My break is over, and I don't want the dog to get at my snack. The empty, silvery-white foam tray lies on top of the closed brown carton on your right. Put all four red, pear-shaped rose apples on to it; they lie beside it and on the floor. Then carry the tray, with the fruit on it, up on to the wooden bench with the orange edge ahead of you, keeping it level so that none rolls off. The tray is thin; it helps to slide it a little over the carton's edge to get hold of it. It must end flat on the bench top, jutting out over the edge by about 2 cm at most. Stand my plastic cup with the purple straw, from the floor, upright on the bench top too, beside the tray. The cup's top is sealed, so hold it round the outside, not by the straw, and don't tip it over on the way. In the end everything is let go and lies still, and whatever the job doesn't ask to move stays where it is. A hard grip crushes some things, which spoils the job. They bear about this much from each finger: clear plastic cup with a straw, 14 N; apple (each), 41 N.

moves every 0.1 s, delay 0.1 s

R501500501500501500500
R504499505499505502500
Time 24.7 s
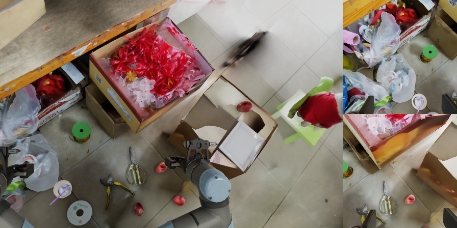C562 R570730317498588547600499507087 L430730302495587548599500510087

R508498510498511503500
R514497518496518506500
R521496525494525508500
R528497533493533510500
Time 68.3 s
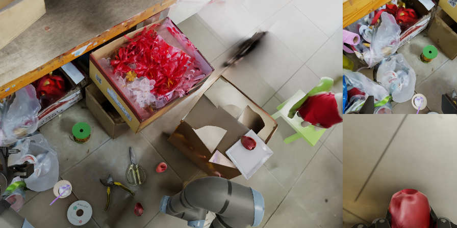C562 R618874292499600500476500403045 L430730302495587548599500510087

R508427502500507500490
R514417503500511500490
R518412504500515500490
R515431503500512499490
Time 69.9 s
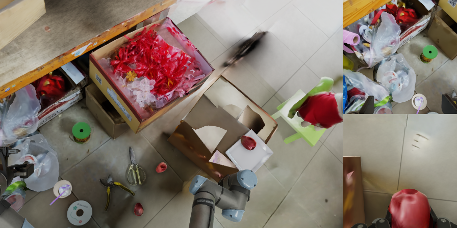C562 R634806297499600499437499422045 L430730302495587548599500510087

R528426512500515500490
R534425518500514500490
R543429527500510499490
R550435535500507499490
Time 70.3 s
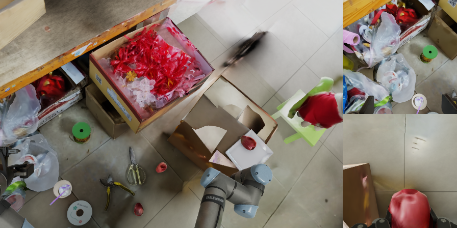C562 R639789299499600500428499430045 L430730302495587548599500510087

R556440541500504500490
R545456533
R547458535
R549459537
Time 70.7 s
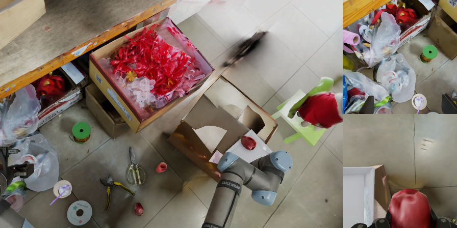C562 R652773309499600500425499434045 L430730302495587548599500510087

R554455542
R559452546
R562450549
R548462537
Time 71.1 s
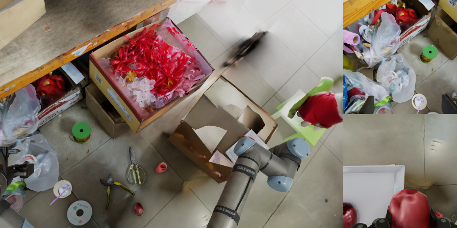C562 R664762319499600500424499435045 L430730302495587548599500510087

R544465535
R541467532
R535472528
R530476523
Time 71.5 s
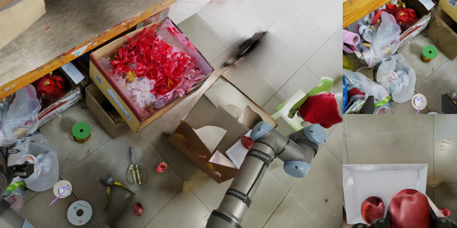C562 R675753329499600500424499435045 L430730302495587548599500510087

R520484516
R513490510
R507495505
R503497502
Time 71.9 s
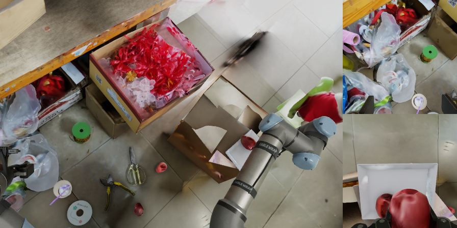C562 R681748334499600500424499435045 L430730302495587548599500510087

R502499501
hold
hold
hold
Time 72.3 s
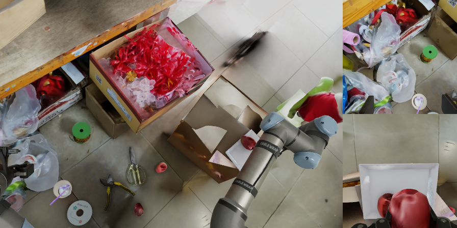C562 R681748334499600500424499435045 L430730302495587548599500510087

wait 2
R502505502
R504510503
R504510503
R505514504
R506517505
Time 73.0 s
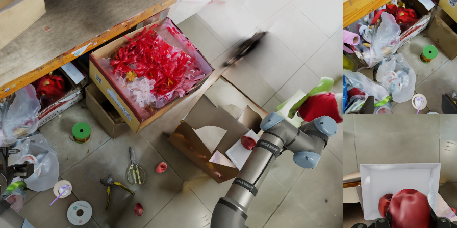C562 R682749335499600500424499435045 L430730302495587548599500510087

R507519506
R508521507
R509522507
R509521507
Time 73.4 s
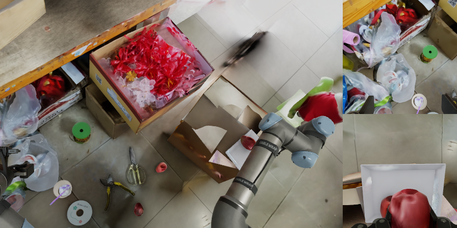C562 R684753336499600500424499435045 L430730302495587548599500510087

R509522507
R509522507
R509522507
R509523507
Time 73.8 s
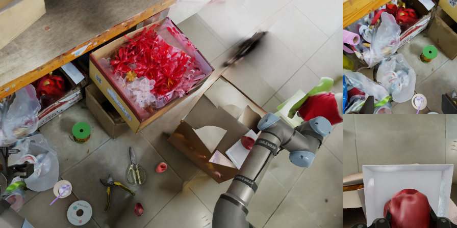C562 R686759338499600500424499435045 L430730302495587548599500510087

R509523507
R509523507
R509523507
R509521506
